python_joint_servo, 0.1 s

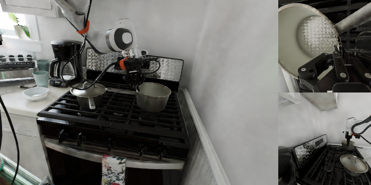R joints -52 19 29 -111 -32 134 -16, 572 -321 161, 5 -28 -96, -19 94 -28, 9. Camera -107 -603 480, 85 34 -41, 41 -91 10
arm.servo_j([-0.915, 0.325, 0.499, -1.930, -0.553, 2.346, -0.280])
arm.gripper.move(0.009)

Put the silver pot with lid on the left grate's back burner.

arm.servo_j([-0.920, 0.328, 0.500, -1.933, -0.554, 2.352, -0.281])
arm.gripper.move(0.000)
